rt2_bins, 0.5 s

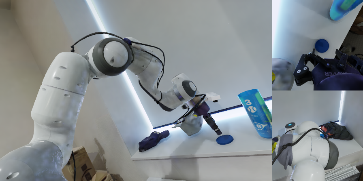R 676 -67 62, 9 -14 -99, -83 -56 0, 87. Camera 35 -463 410, 60 80 3, 72 -52 -45

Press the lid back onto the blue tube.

0 128 129 128 127 128 128 0
